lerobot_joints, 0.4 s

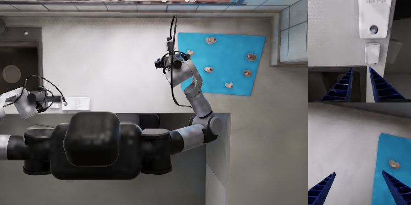R joints -14 -52 3 -123 -51 90 -70, 367 -290 120, 39 13 -91, 23 -97 -4, 103. L joints -16 104 -49 -144 58 56 115, 159 336 86, 0 0 -100, -100 0 0, 36. Camera 234 -191 1417, -7 -2 -100, 0 -100 2
{"right_j1.pos": -14.3, "right_j2.pos": -51.7, "right_j3.pos": 3.4, "right_j4.pos": -123.0, "right_j5.pos": -51.4, "right_j6.pos": 89.7, "right_j7.pos": -70.2, "right_grip.pos": 100, "left_j1.pos": -16.5, "left_j2.pos": 104.4, "left_j3.pos": -49.2, "left_j4.pos": -144.5, "left_j5.pos": 58.4, "left_j6.pos": 55.7, "left_j7.pos": 115.4, "left_grip.pos": 35}

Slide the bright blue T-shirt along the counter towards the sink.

{"right_j1.pos": -15.6, "right_j2.pos": -66.1, "right_j3.pos": 6.3, "right_j4.pos": -118.0, "right_j5.pos": -63.6, "right_j6.pos": 91.1, "right_j7.pos": -62.9, "right_grip.pos": 100, "left_j1.pos": -16.5, "left_j2.pos": 104.4, "left_j3.pos": -49.2, "left_j4.pos": -144.5, "left_j5.pos": 58.4, "left_j6.pos": 55.7, "left_j7.pos": 115.4, "left_grip.pos": 35}
